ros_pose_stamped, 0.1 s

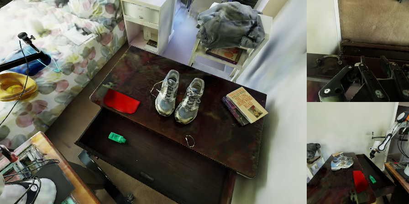R 319 -457 -51, 25 -9 -97, -28 95 -16, 36. Camera 378 -298 709, 35 30 -89, 66 -75 1
pose: {position: {x: 0.3188, y: -0.4567, z: -0.0514}, orientation: {x: -0.152, y: 0.980, z: -0.062, w: 0.116}}
gripper: {position: 0.0358}

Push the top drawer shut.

pose: {position: {x: 0.3445, y: -0.4610, z: -0.0848}, orientation: {x: -0.148, y: 0.978, z: -0.068, w: 0.133}}
gripper: {position: 0.0359}
